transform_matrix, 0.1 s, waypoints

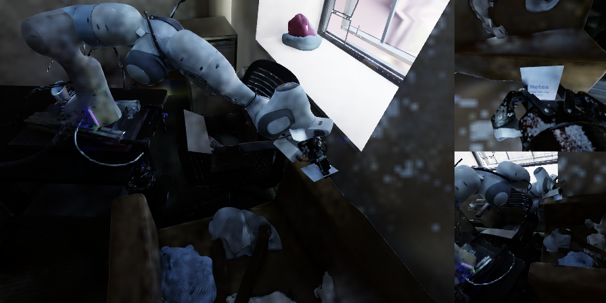R 852 -187 225, 49 -18 -86, -22 92 -32, 73. Camera 541 -798 868, -3 73 -68, 100 5 0
matrix: -0.845 -0.224 0.485 0.852 -0.346 0.921 -0.177 -0.187 -0.407 -0.318 -0.856 0.225; gripper: 0.073

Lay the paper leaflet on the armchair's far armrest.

matrix: -0.845 -0.224 0.486 0.852 -0.346 0.921 -0.177 -0.187 -0.408 -0.318 -0.856 0.225; gripper: 0.088
